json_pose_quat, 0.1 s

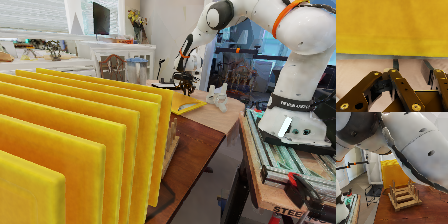R 454 -545 28, -4 -12 -99, 91 -41 1, 38. Camera 258 657 420, 25 -88 -41, -95 -30 7
{"arm": {"position": [0.454, -0.545, 0.028], "rotation": [0.037, 0.839, 0.540, -0.050], "gripper": 0.038}}

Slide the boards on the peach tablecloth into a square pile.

{"arm": {"position": [0.460, -0.524, 0.074], "rotation": [0.024, 0.842, 0.537, -0.047]}}
